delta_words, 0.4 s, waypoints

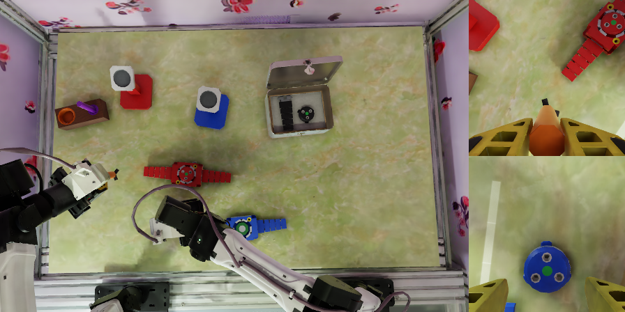R -136 819 -102, -38 92 -5, -18 -2 98, 54. L -314 696 13, 38 83 41, 60 12 -79, 18. Camera 862, 0 100 9, 100 0 0

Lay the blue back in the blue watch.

R left 5 down 26 tipnear 2 ccw 1 tipright 3 open 1 L tipaway 0 close 15
